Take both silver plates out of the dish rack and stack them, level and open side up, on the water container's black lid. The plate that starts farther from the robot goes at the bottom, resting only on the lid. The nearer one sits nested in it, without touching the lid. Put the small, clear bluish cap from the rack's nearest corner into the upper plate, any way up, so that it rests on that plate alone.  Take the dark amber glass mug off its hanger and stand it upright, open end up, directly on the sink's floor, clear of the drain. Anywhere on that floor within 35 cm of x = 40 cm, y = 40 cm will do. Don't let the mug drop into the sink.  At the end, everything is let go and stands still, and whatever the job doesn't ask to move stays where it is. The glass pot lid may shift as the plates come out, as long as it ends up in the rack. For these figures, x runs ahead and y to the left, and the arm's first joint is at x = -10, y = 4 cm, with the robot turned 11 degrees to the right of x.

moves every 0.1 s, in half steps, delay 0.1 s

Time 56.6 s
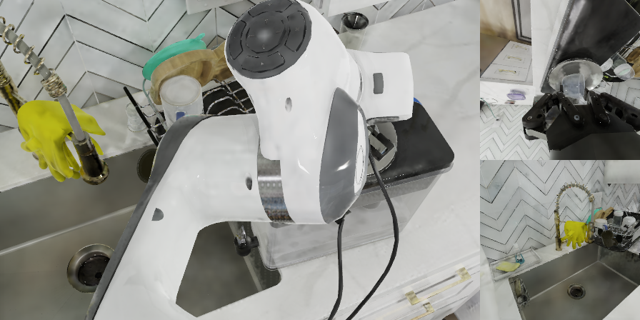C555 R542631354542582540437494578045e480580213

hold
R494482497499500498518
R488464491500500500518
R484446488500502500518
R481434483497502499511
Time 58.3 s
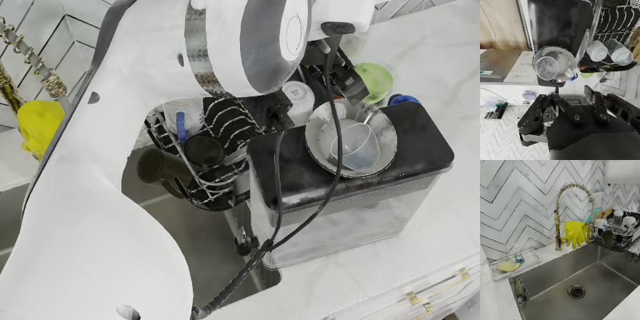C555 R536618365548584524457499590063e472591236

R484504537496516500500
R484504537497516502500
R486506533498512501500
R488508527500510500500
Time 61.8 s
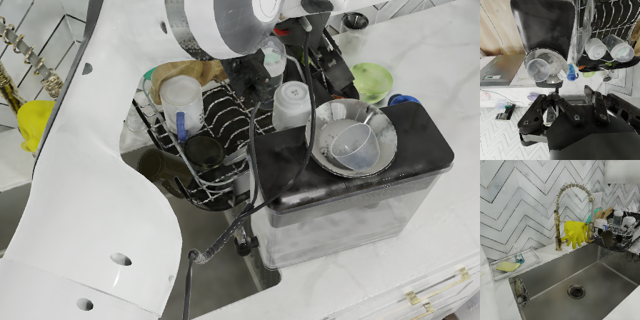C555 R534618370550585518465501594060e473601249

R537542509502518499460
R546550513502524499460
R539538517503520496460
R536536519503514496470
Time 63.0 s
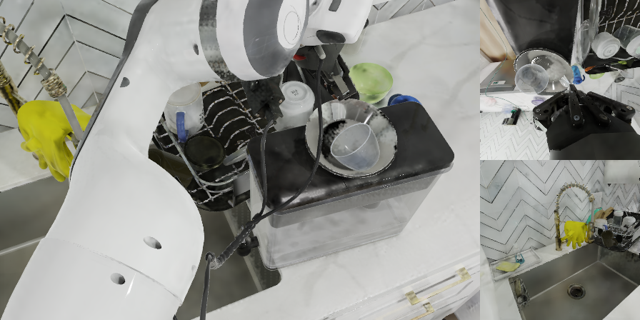C555 R541632372550585513473501596000e474604251

R507516496503506496500
R507512492503506496500
R507506492503504496500
R509500491503504496500
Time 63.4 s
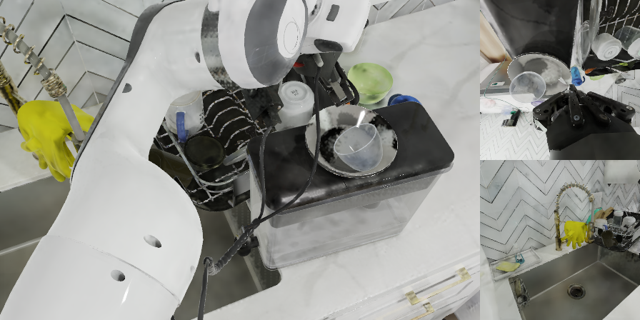C555 R541635372550586513474501596000e473603251

R510498492503504496500
R510498492502506495500
R509498495502506495500
R510498497501506493500
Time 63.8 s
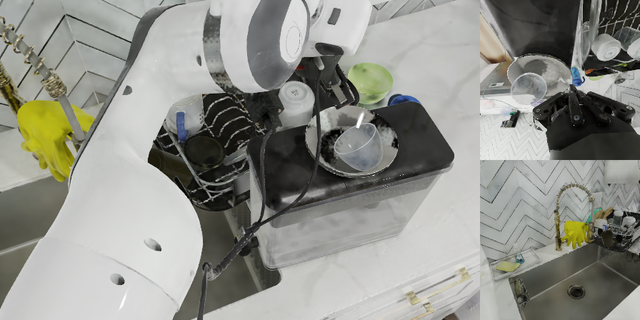C555 R541635371550586514474500597000e473602249

R508498498500504496500
R506498499
R504498500
R504498500
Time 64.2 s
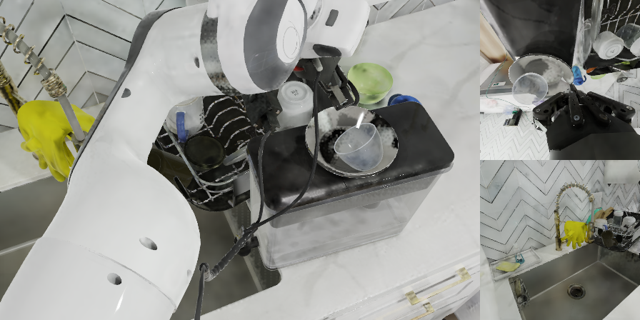C555 R542635371551585513475500597000e473602249

hold
hold
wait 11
R499472503
R497446504
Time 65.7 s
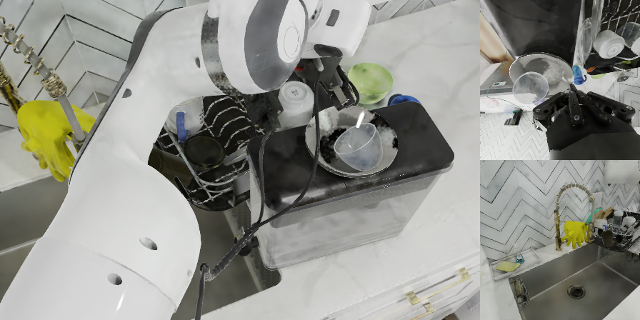C555 R542634370552585513476500597000e473601249

R468428492505490502500
R441422485510480506500
R429442475509478509500
R431460467508478510500
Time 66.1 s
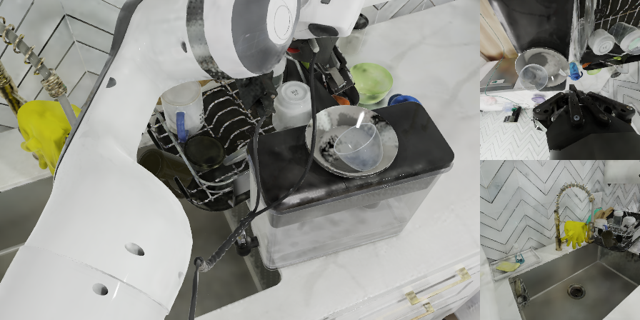C555 R538624371552583518473497596000e472600248

R444482465506480510500
R459498468505484509500
R468508472502486508500
R472510474502488508500
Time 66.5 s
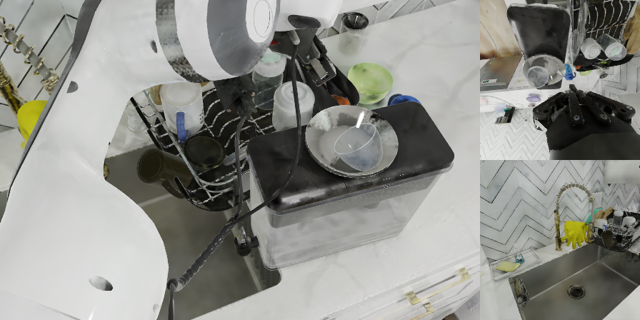C555 R531618369549583524466493594000e470593240

R474508478501488506500
R475506480503490505500
R475504480503490505500
R476504481503490505500
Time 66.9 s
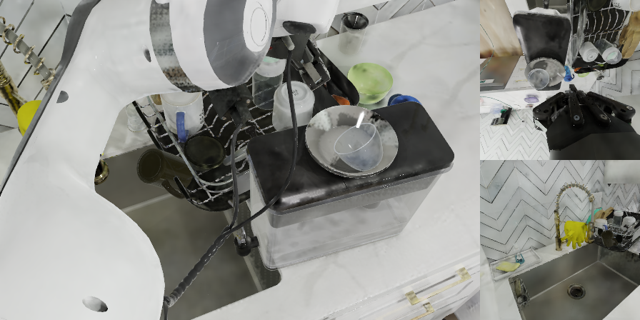C555 R528617367548584527463492592000e470590236

R481506483503492505500
R487508484503494505500
R490510487501496506500
R491512489501496506500
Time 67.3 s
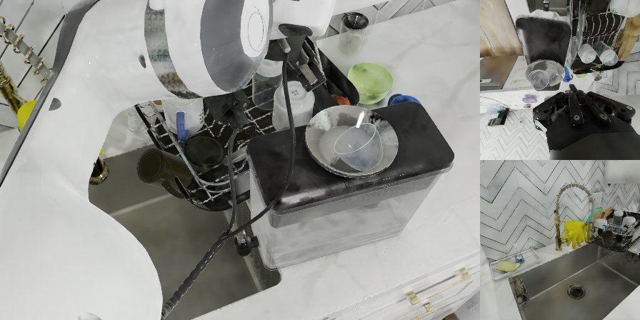C555 R526617366547584529461491592000e470588233

R492510490
R491510491
R493508492
R493506492
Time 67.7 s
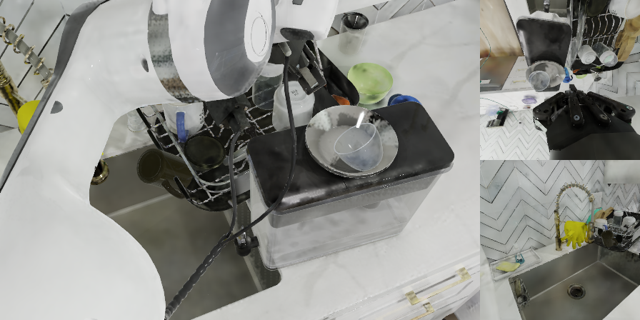C555 R526617366546584529460490591000e470588232

R495504496
hold
hold
hold
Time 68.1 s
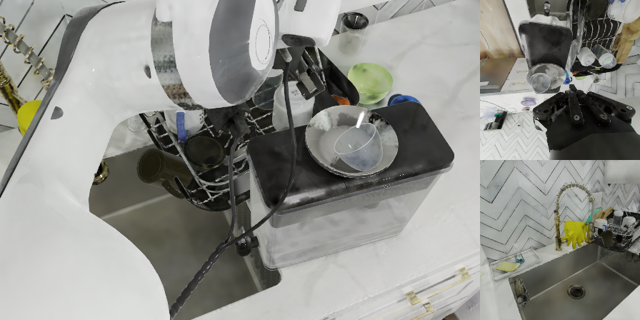C555 R525618365544585530460489591000e471587230

R502498503
R502498503
R502498503
R502498503
R502498503
R502498503
R504498503
R504498503
R504498503
R504498503
R504498503
R504498503
R504498503
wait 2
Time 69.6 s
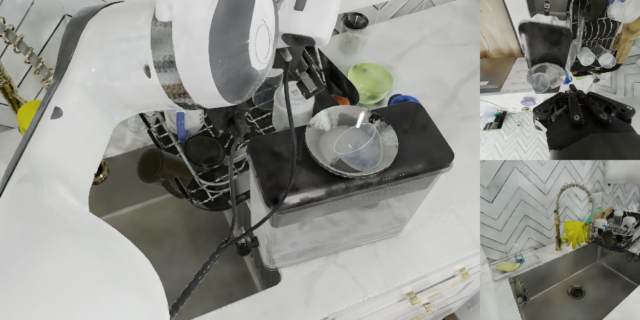C555 R525618365544585530459489591000e471587230

hold
hold
hold
hold
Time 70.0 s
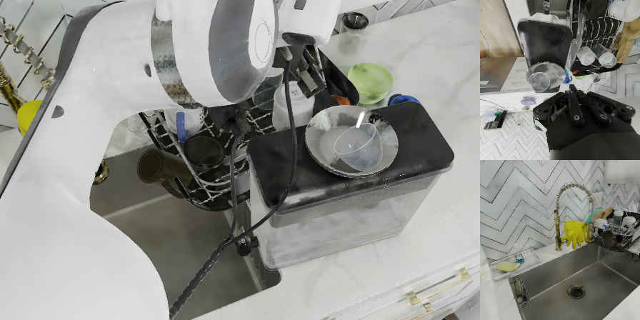C555 R525618365544584530459489591000e471587230

hold
R473516488506504510540
R449532478511506519540
R433542471513508527540
R418552463517508534540
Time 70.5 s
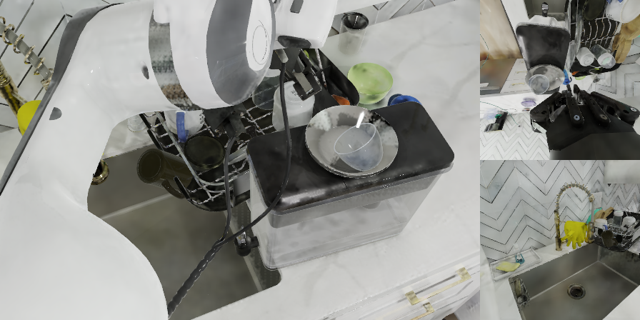C555 R523619365543585531461487591017e471586229

R408558458520510539540
R411558456520508539540
R406564463519508542540
R404568471519508542538
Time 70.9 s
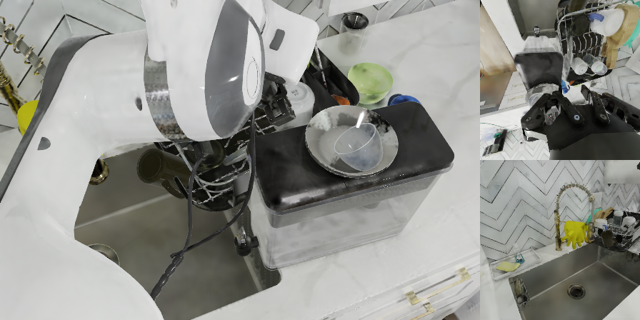C555 R513625363533588536468475591054e473583222

R408566478518508540528
R406570491517508543519
R404570501517508543510
R406570509518508545500
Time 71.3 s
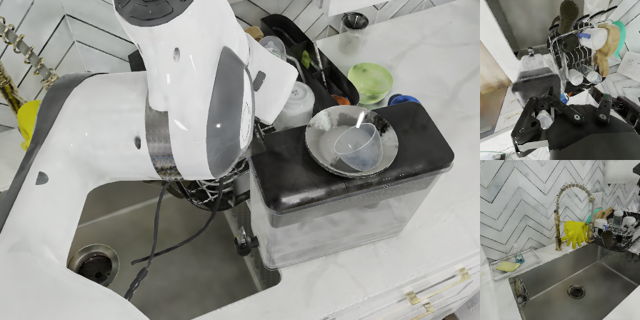C555 R502633363520588542476463590087e475581217

R409570514517508543500
R411570517515510544500
R413568521514510542500
R415568524515510540500
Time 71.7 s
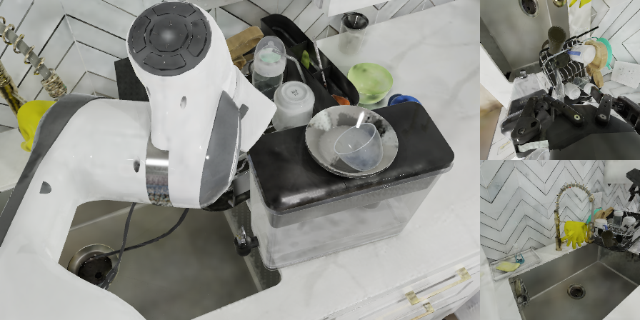C555 R490642367505587549486452587087e474581217

R417570528515510540500
R420570529514508538500
R422570528515510540500
R425568526515512540500
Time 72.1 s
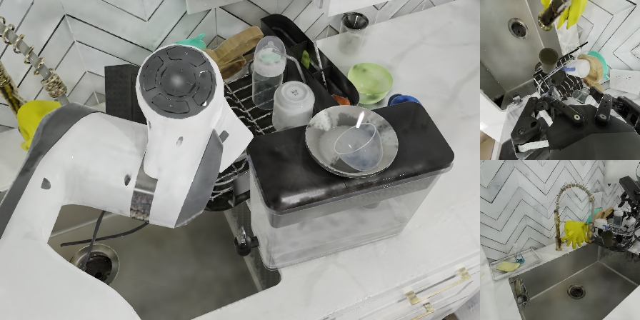C555 R478651373491583555498445583087e471582220

R438560521514512533500
R444556511514514538500
R444552502516516541500
R448544485516520546500
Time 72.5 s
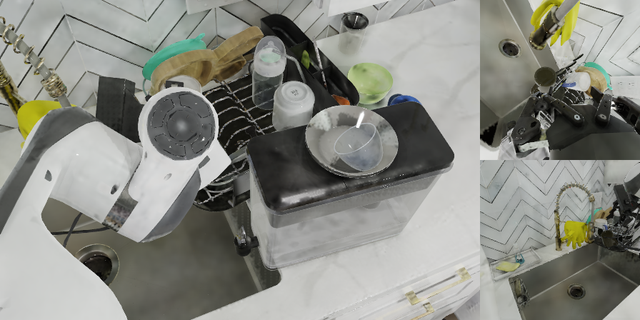C555 R465660378477574563515439578087e467584224

R454538471515524547500
R474526469510518534500
R479518462506518531500
R483510457505518529500
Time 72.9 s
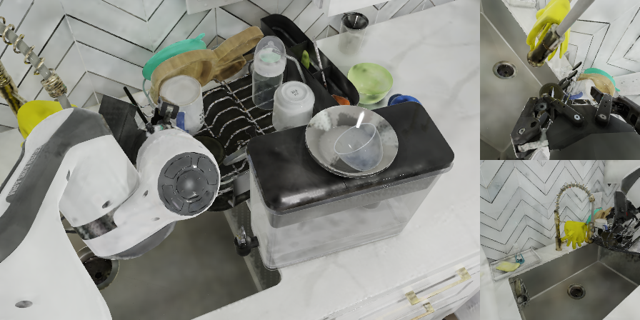C555 R458665377469566569532439572087e466585225

R484508454506518531500
R489504456504514523500
R492502457505512520500
R494502457504510519500
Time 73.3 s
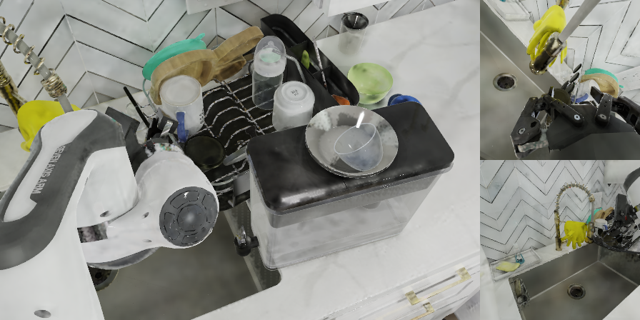C555 R455667375466559573543441568087e466584225

R493502458504512519500
R493504458502512520500
R492506457501512518500
R492506457501510518500
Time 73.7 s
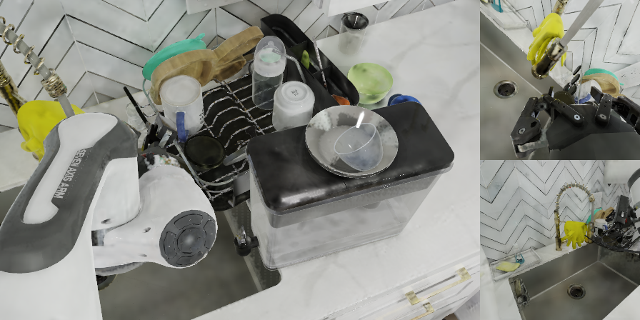C555 R453667373464554576551443565087e467584223

R498504460501508513500
R501502465500506509500
R503500469499504507500
R504500470498504505500
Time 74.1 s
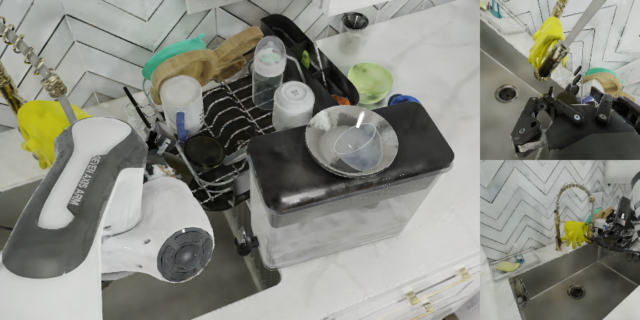C555 R452667372464552578555444563087e467584223

R504500470498504505500
R504500470497504506500
R503500473497504504500
R503498480
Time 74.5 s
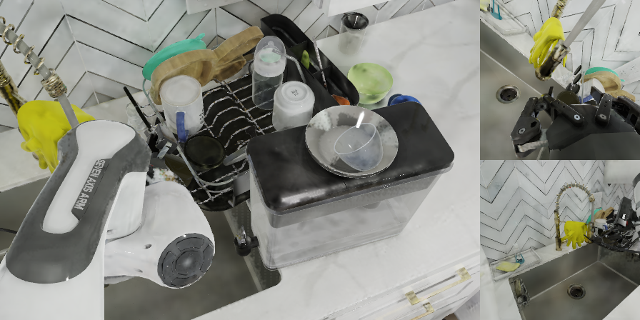C555 R453668370464551578556445562087e467583222

R500498488
R500500496
hold
R497504504
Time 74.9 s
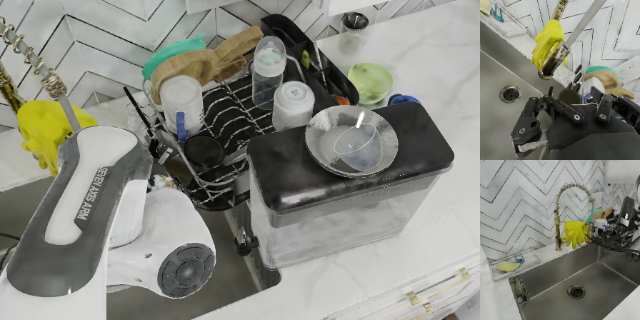C555 R453667367464551578557446562087e469582219

R498504505
R498502505
R501502506
R501502506
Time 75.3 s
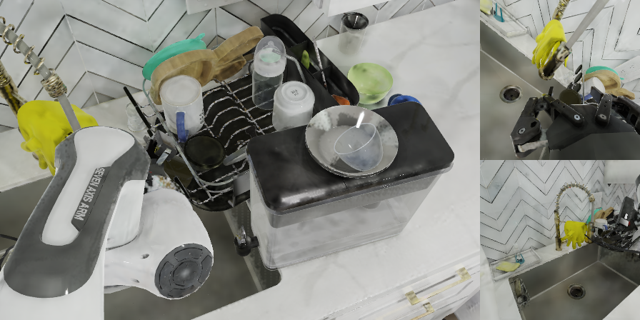C555 R452667367464552578557446562087e468582219

R502502508
R502502508
R502502508
R502502508
R502502508
R501500506
R500500504
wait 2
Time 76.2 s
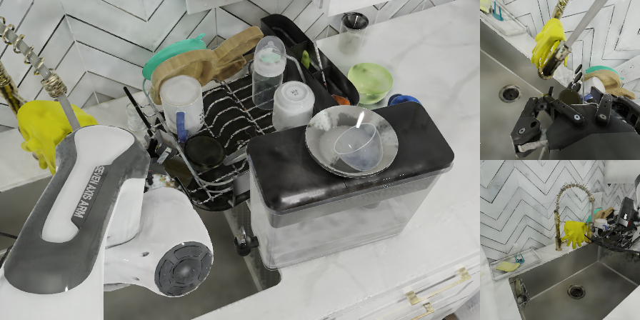C555 R453668368464552578557446562087e468582220

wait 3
R510518506
R518536513
R518534511
R518540515
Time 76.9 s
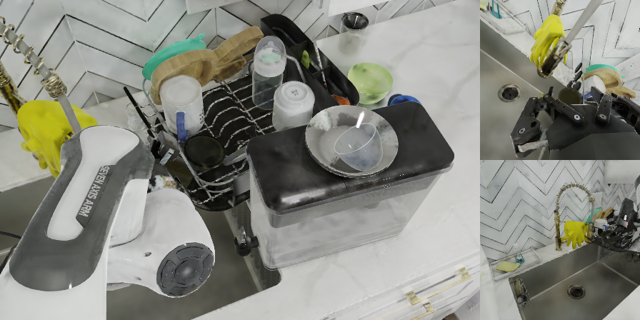C555 R454670368465552578557446562087e468583221

R517538518
R518534520
R514524517
R513520516
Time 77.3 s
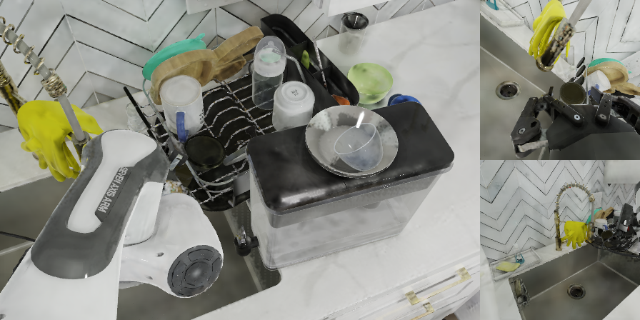C555 R457676370466553578557446562087e466584225

R510518513
R509516511
R509516511
R510516510
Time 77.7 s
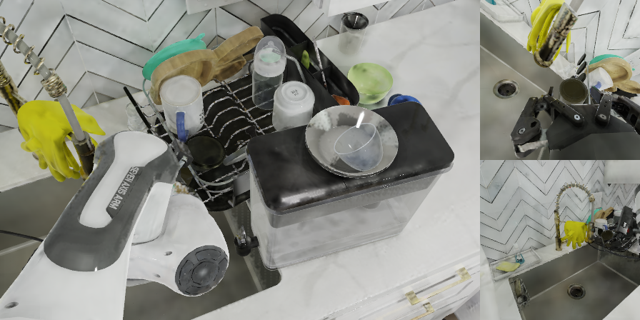C555 R458679372466553578557446562087e466586227

R510516510
R508514510
R507508508
R503504505
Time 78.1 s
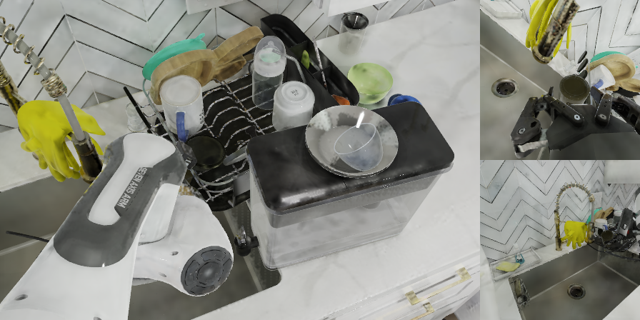C555 R459681372466553578557446562087e465587229

R502500503
hold
hold
hold
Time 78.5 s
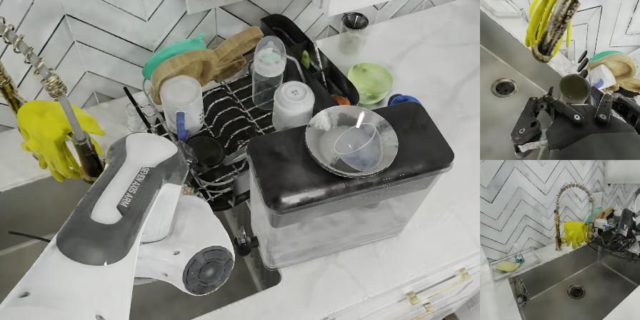C555 R460681373465552578557446562087e466587229

hold
hold
R496502500
R495502498
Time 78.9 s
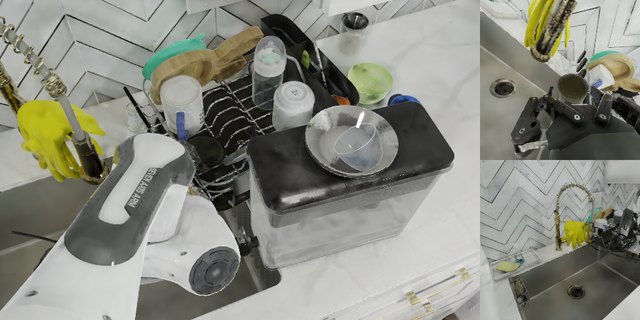C555 R460681373464552578557446562087e466587229

R497502499
hold
hold
hold
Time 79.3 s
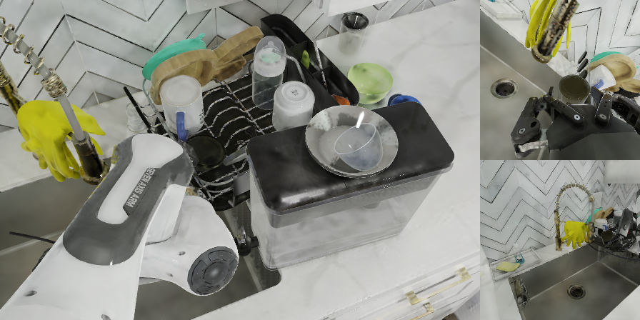C555 R459681373464552578557446562087e466587230

hold
hold
hold
R499500498500500500460
R500500500500500500460
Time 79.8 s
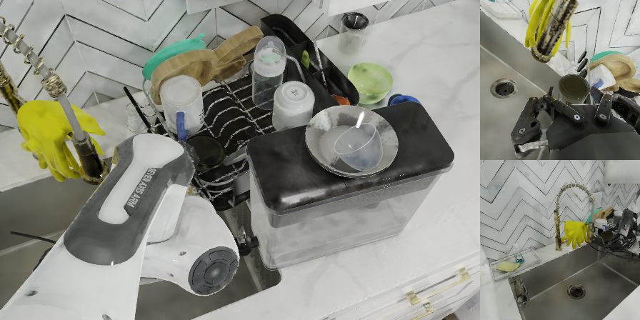C555 R460681373464552578557446562086e466587230

R500500500500500500460
R500500500500500500460
R496502497500498500460
R496502497500498500460
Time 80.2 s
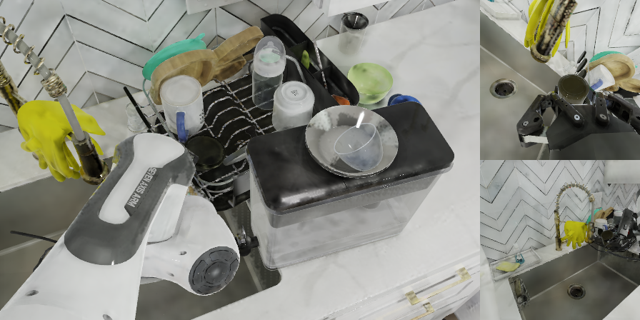C555 R460681373464551578557446562066e466587230

R496502497500498500460
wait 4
R484474488
R469448478
R456422467
R443398459
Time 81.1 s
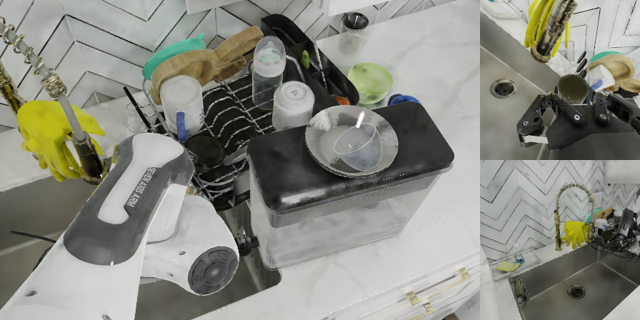C555 R459680373465552578557446562066e466586229

R438384446498494497490
R438382438496492493490
R458416432489484485490
R477448430485478477490
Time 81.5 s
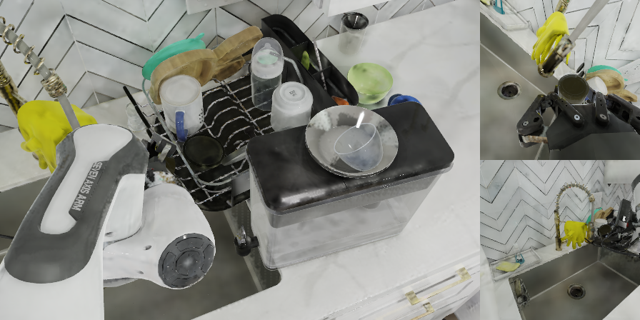C555 R451667368463555575550444566066e468583220

R498480430482476469490
R507498430481476467490
R507522430479478466490
R506542433476480465490
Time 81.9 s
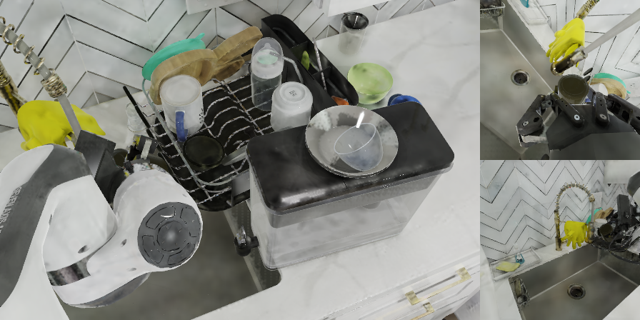C555 R450668360465569564528443577066e470580214

R505558440477486467490
R505566447479492471490
R502568455483496473490
R503544473490500483490
